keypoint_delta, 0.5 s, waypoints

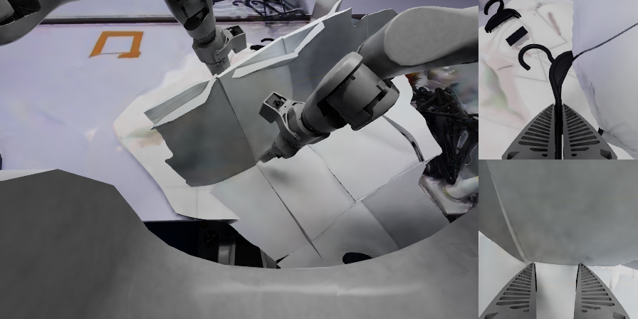R 95 492 325, -17 93 33, 65 -15 75, 76. L -34 475 579, 20 93 31, 49 18 -85, 11. Base. Head 0 59. Camera 653, 0 86 51, 100 1 0

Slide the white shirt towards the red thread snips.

R500500500497500497503499504 L476500496494498509505502490
